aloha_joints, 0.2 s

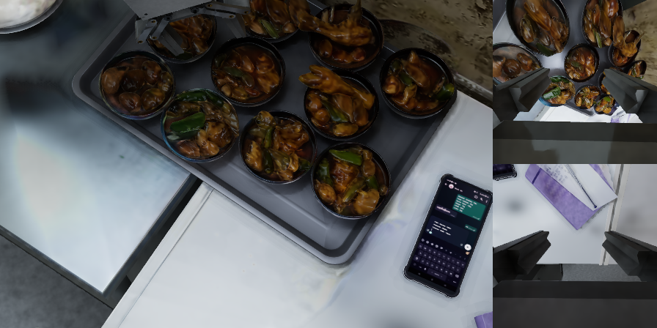R joints 131 -51 -82 -100 52 139 28, 406 -474 178, 3 1 -100, 0 -100 -1, 74. L joints 24 91 -66 -56 -35 94 -84, 633 154 145, 19 -26 -95, 60 -73 32, 74. Camera 236 -162 1043, 29 19 -94, 55 -84 0
[0.418, 1.581, -1.152, -0.986, -0.603, 1.645, -1.473, 1.00, 2.288, -0.896, -1.424, -1.744, 0.903, 2.426, 0.480, 1.00]

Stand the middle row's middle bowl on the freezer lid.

[0.408, 1.590, -1.145, -0.953, -0.595, 1.620, -1.471, 1.00, 2.288, -0.896, -1.424, -1.744, 0.903, 2.426, 0.480, 1.00]
